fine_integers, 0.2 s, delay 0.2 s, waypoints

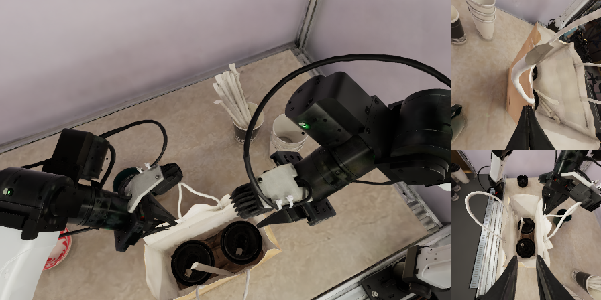R 223 -91 336, 0 70 -72, 100 -1 0, 29. L 291 43 246, -33 -66 -68, -90 1 43, 2. Camera 153 -1 762, 39 -18 -90, -42 -91 0
22321,-9137,33650,-17781,-17603,-7185,2924,29055,4314,24612,17733,-15086,2430,180

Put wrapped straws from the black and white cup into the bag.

22131,-10268,33935,-17687,-17586,-7217,2958,29003,4317,24624,17750,-15069,2481,0
